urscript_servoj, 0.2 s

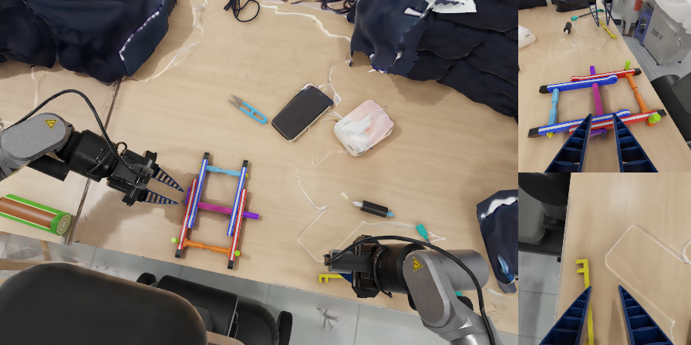R joints 1 -77 18 -109 90 -66 6, 222 -310 49, -9 37 -93, 98 18 -2, 34. L joints -24 58 -42 -93 -57 -59 7, 270 97 89, -11 -86 -49, -99 12 2, 26. Camera 189 -120 911, 21 6 -98, 26 -97 0
servoj([0.0108, -1.3386, 0.3101, -1.9073, 1.5777, -1.1595, 0.1077]) # right
rq_move(170) # right
servoj([-0.4259, 1.0179, -0.7350, -1.6205, -0.9933, -1.0369, 0.1152]) # left
rq_move(189) # left

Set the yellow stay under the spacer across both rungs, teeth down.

servoj([0.1461, -1.4209, 0.2094, -1.8760, 1.5008, -1.1285, -0.0411]) # right
rq_move(166) # right
rq_move(188) # left
